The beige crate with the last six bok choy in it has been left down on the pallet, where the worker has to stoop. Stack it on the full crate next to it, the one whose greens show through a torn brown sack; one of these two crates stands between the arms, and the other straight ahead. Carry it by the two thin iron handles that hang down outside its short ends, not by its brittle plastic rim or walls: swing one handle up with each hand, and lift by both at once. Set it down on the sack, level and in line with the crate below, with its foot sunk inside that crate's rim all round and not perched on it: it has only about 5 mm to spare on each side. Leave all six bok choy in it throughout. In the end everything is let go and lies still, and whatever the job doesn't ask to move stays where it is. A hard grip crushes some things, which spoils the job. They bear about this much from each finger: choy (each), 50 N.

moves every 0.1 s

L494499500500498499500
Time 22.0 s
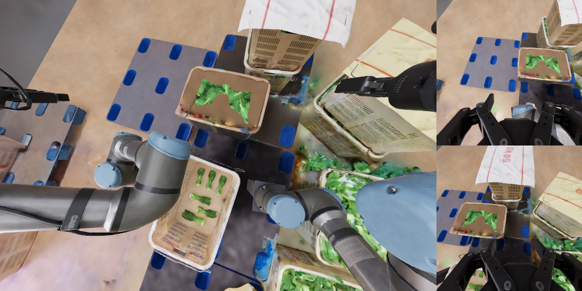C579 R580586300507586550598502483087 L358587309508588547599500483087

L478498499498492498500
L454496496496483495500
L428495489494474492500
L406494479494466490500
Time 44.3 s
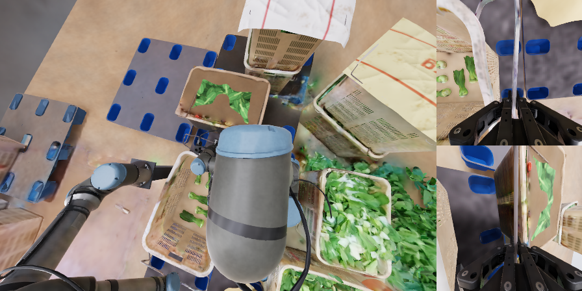C579 R480712292522581554531442575009 L414717090498600498463497407010

R504486508 L505483509
R504486508501501500492 L505483508
R504486509 L505483509
R503486509 L505483509
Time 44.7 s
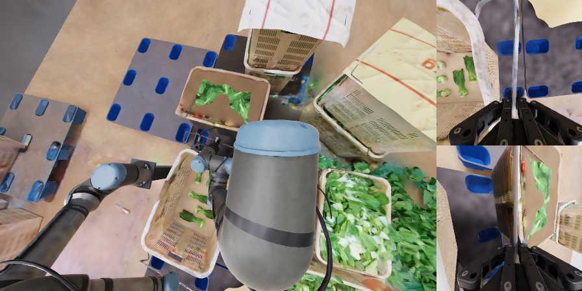C579 R482708295523581554531442575009 L415712093498600497462497408010

R503485509 L506483509
R502485509 L505483508
R502486509 L505483508
R503486509 L505483509
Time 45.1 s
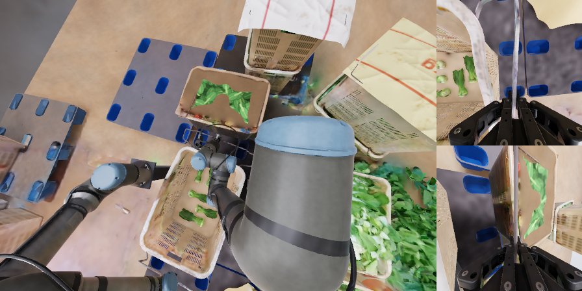C579 R483703297523581554531442575009 L416707096498600497462497408010

R503486509 L505483509
R503485509 L505483509
R503486509 L504483509
R503485509 L505483509500501499490
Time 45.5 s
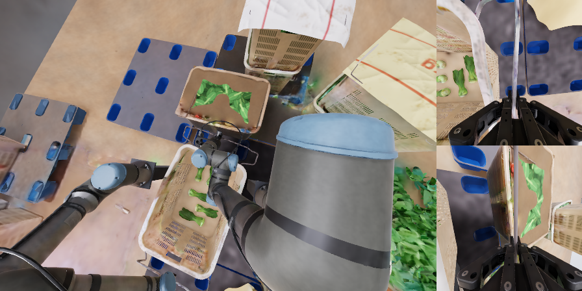C579 R485698300523581554531442575009 L417702099498600497462497408010

R503485509500501500492 L505483509
R503485509 L505483509
R503486509 L504483509
R503486509 L504483509
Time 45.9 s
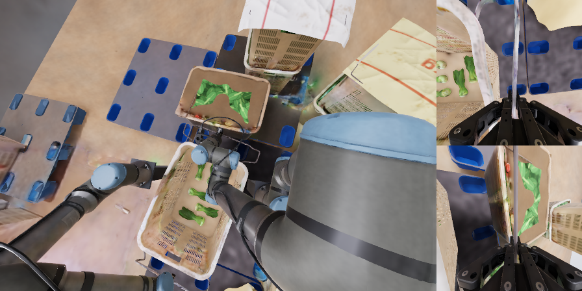C579 R487693303523582553532442575009 L418697102498600497461497408010

R502485509 L504483509
R503485509 L505483509
R503485509 L504483509
R503486509501501501492 L504484509
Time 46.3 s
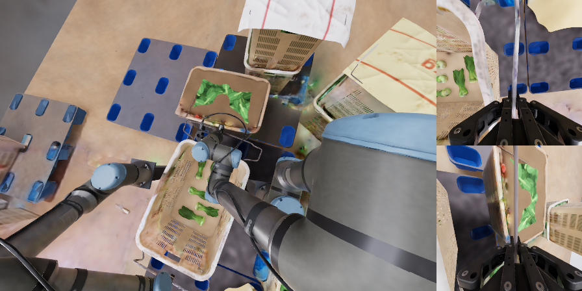C579 R489688306523582553532442575009 L418692105498600497461497408010

R503485509 L504483509500501499490
R503485509 L504483509
R503485509 L505483509
R503486509 L504484509
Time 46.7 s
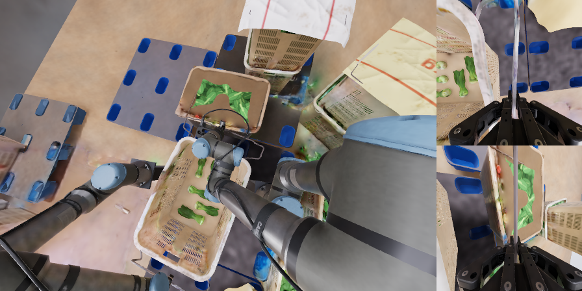C579 R491683309523582553533442574009 L419687108498600498460497409010

R504485509 L504484510
R504485509501501500492 L504483510
R504485510 L504483510499501500490
R503486509 L504483510
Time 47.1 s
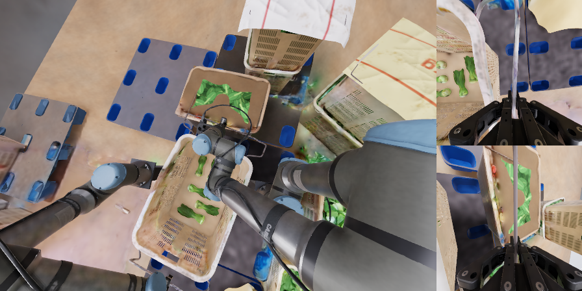C579 R493678311524581553534442574009 L420682112498600497459497409010

R503485509 L503484510
R503485509 L503484510
R504485509500501500492 L504484510
R504486509 L504484510
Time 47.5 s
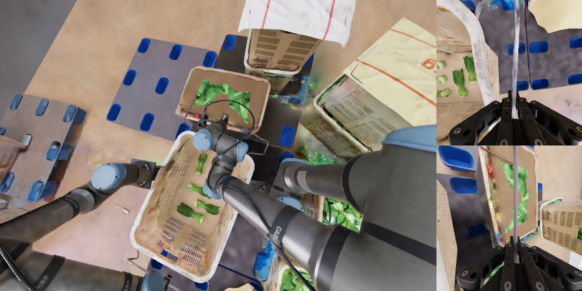C579 R495674314524581553534442574009 L420678115498600497459496409010

R505486509 L504484510500501499490
R505486509 L503484510
R505485509501501500492 L504484510
R505485509 L503484510
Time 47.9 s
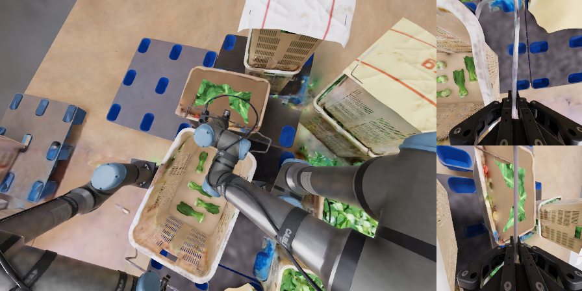C579 R497670316525581552534442574009 L421674118498600497458497409010

R505485509 L504484510
R505485509 L503484510500501499490
R505486509 L504484509
R506486509501501500492 L503484510
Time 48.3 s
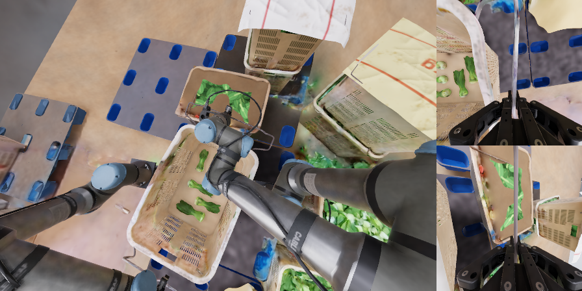C579 R499665319525581552535442573009 L421669121498600498457497410010

R506486508 L504484510
R507485509501502500492 L503484510499501500490
R507485509 L504485510
R507486509 L504485511
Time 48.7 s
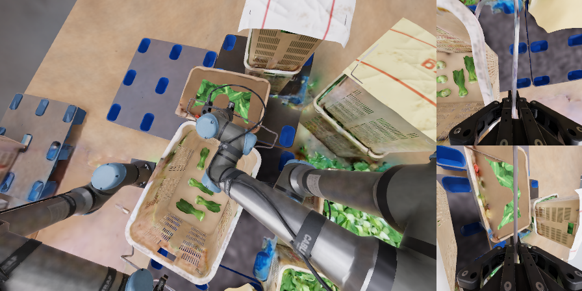C579 R503660322526581552536441573009 L422664125498600497456496410010

R506486508 L504485510500501499490
R506486509500501501492 L503485510
R506486508 L503485510
R508487509 L504485510
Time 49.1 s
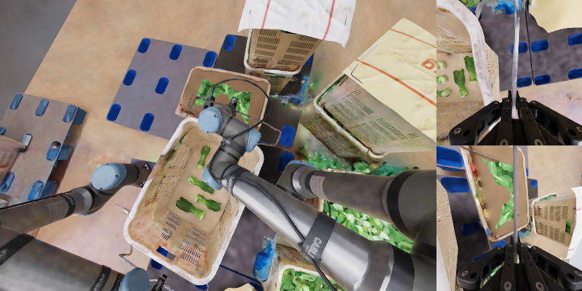C579 R505656324526582551537442573009 L422659129498600498455497411010

R509487509501501500492 L504486510499501499490
R509487509 L504486511
R509487509501502500492 L504486511500502499490
R509487509 L504486511
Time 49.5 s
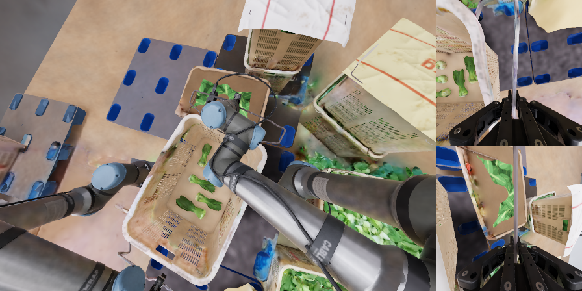C579 R509652327527581551538442572009 L423656133498600498453497412010

R509487509 L504486512
R509487509501501500492 L505485511499501499490
R508487509 L504486510
R509488509501502500492 L504488511
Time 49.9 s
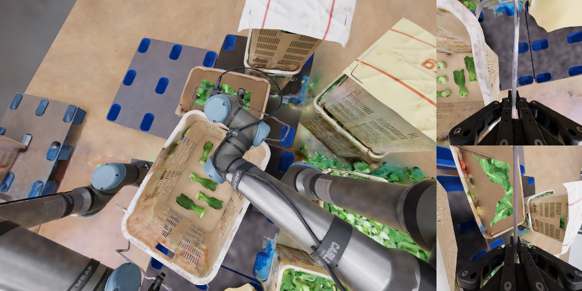C579 R512648329528581551539442571009 L424652136498600497452497412010

R510489509 L504488512500501500490
R511490510500502500492 L504489513
R511490510 L504489513500502499490
R510489510501502500492 L504488513
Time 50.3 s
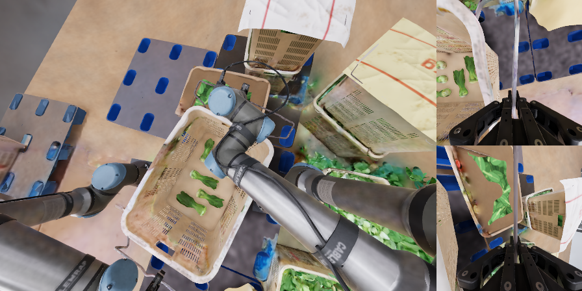C579 R516645332529582550541442571009 L425649140497600498451497413010

R512490509 L503489513499502499490
R511489510501502500492 L503489513
R511490509 L504490513
R510491510500502500492 L504490513500501499490
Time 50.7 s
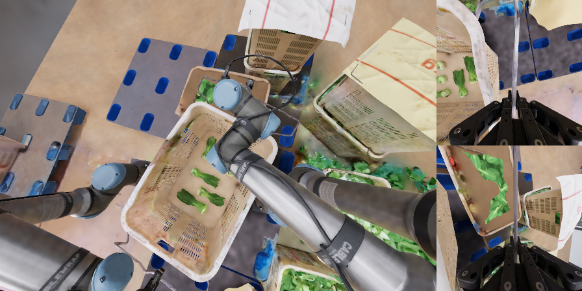C579 R521642335530582550542442570009 L426646145498600497449496414010

R512493510 L503492515
R512494511501502500492 L503493516500502499490
R513494511 L503493516
R512494511501502500492 L504493515500502499490
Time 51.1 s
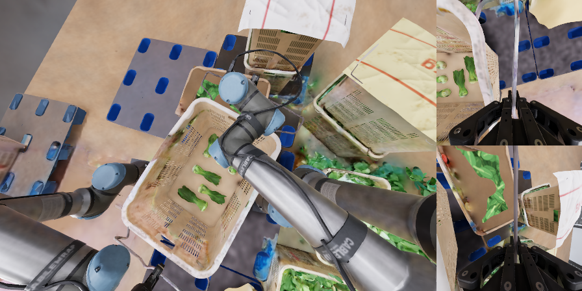C579 R526640338531581549543442569009 L426644151498600498447497415010

R512494511 L504492515500502499490
R512494511501503500492 L503493515
R512494511 L503493515499502500490
R512495511 L503495516
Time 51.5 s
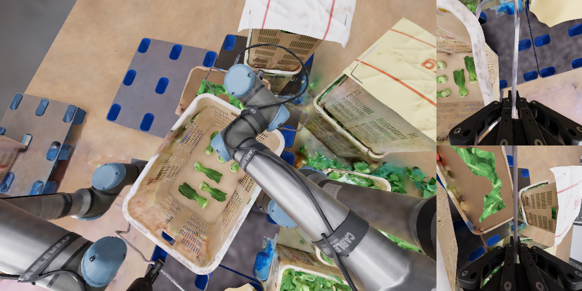C579 R531639341532581549545442568009 L427642156497600497445496417010

R513496511500502500492 L503495516500502499490
R513497511 L503496517
R513497511500503500492 L503496517500502499490
R513497511 L503496517
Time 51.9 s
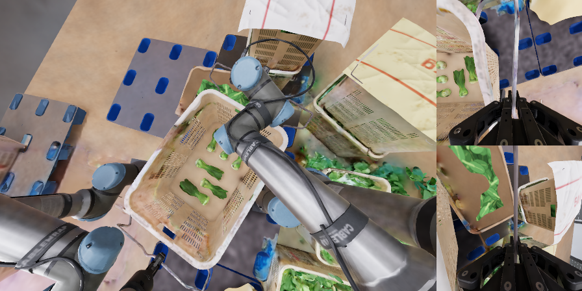C579 R536638344533582547547442567009 L427642162497600498443496418010

R512497511501502500492 L502496517499502499490
R513497511501502500492 L503496517500502499490
R512497511 L503496516
R512497511501502500492 L503496516500502499490
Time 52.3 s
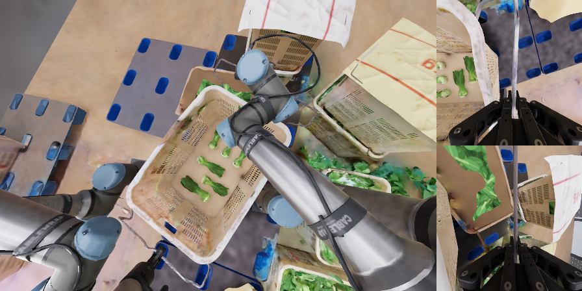C579 R541637347534582547549442566009 L428641167497600498441496419010

R512498511501502500492 L502497517
R513499511 L502498517500502499490
R512498511501502499492 L502498517500502499490
R512498510500502499492 L502497517
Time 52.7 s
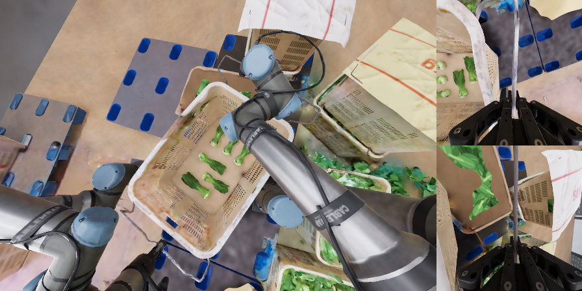C579 R545637351535581546550442564009 L428641173497600498439496421010

R513498511500503499492 L502497517500502499490
R513499510 L503497517
R512499510501502500492 L502498517500502499490
R512498510501502500492 L502498517500502499490
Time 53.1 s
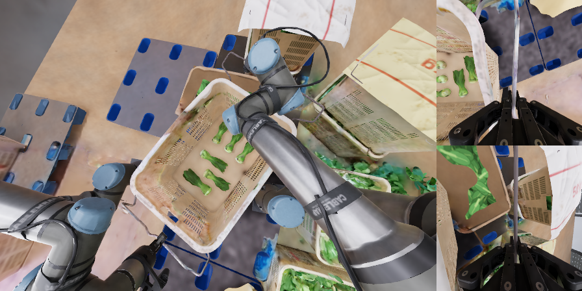C579 R550637353537581545551442563009 L428641179497600498437496422010

R512499510 L502498517
R512499510501502500492 L502498517500502499490
R512499510501502500492 L501498517
R512499510501503500492 L501498517500503499490
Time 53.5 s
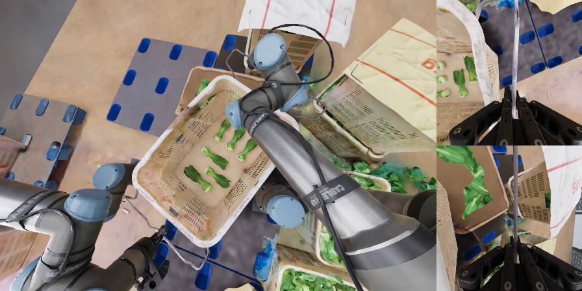C579 R555638356538581544553442562009 L428641185497600498435496424010

R512498510 L502498517
R512498510501503500492 L502499517500503499490
R511498509 L502499516
R511499509501503500492 L501498516500502499490
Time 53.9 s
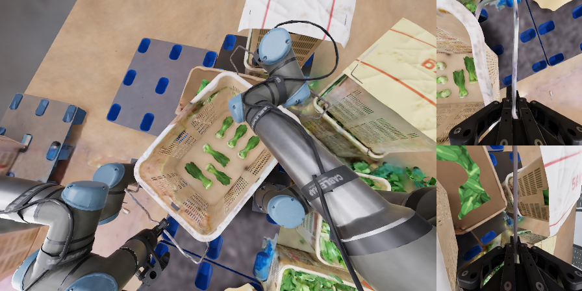C579 R559638359539581543555442560009 L428642191497600498433496426010

R512499509 L501498517
R512499509500502499492 L501498518500502499490
R512498509500502499492 L501498517
R511499508500503499492 L501498517500503499490
